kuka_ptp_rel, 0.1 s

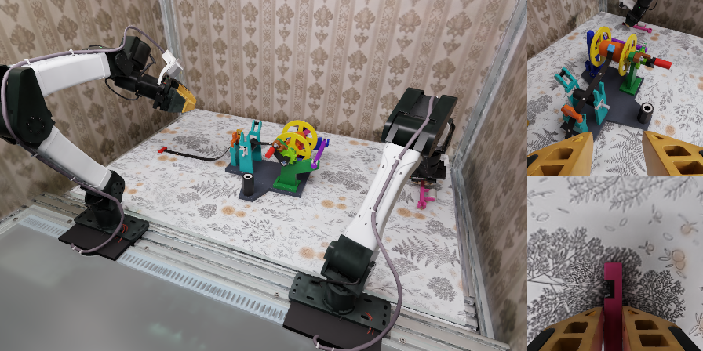R joints -18 131 95 -23 -2 -19, 521 -468 15, 48 -13 -87, -1 -99 15, 11. L joints 3 61 58 -46 56 42, 261 184 273, 42 -80 -43, -88 -48 4, 35. Camera -405 -304 598, 76 31 -58, 38 -92 0

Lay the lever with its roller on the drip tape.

R: PTP_REL {A1 -0.03, A2 -1.03, A3 0.67, A4 -2.01, A5 0.21, A6 -0.27}
R: GRIP(0.0)
L: PTP_REL {A1 1.60, A2 0.21, A3 1.36, A4 -4.54, A5 1.21, A6 2.96}
L: GRIP(35.2)
